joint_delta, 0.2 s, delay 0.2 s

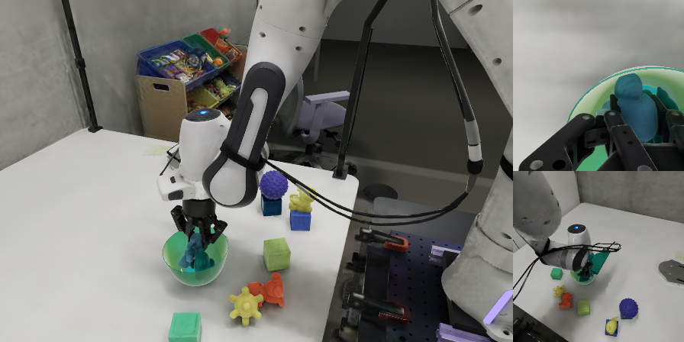R joints -11 45 6 -119 -15 169 -80, 588 -30 63, 12 0 -99, -99 3 -12, 33. Camera 242 520 657, 29 -80 -52, -94 -34 0

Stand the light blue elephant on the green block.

R506380515452495424517468
